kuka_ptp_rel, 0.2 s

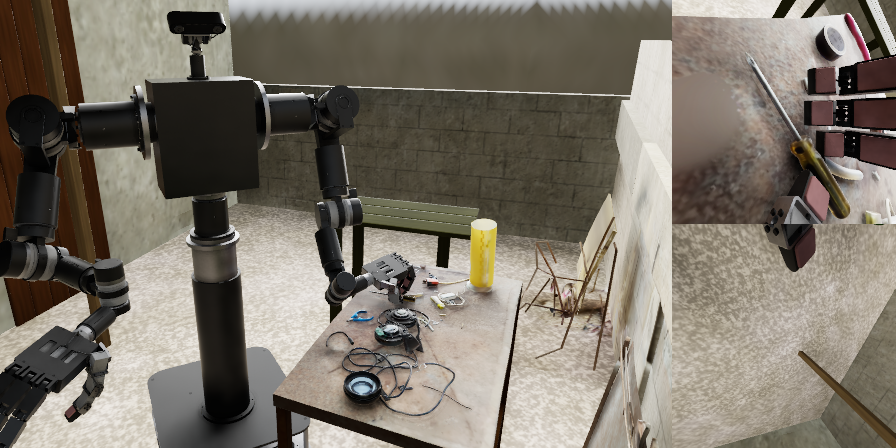R joints 122 -79 -126 -69 -63 63 65, 624 -490 145, 77 13 -62, 14 -99 -4, 117, tips -37 84 167, 68 210 227, 66 239 203, 65 257 170. L joints 66 92 101 26 79 -109 64, 253 632 6, 55 68 -48, 80 -60 6, 26, tips -17 -100 156, -27 -130 148, -41 -143 119, -39 -161 92. Torso joints 107. Base. Camera 1668 -319 906, -85 41 -34, 43 90 0

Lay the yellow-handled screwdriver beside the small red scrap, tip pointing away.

L: PTP_REL {A1 -0.43, A2 0.11, A3 0.05, A4 -1.12, A5 -0.28, A6 0.08, A7 -0.87}
L: GRIP(18.7)
L: SET_thumb({thumb_x 1.6, thumb_y -0.8, thumb_z -1.3})
L: SET_index({index_x 2.0, index_y 1.0, index_z -1.1})
L: SET_middle({middle_x -0.5, middle_y 8.0, middle_z -6.2})
L: SET_ring({ring_x -0.3, ring_y 6.9, ring_z -5.1})
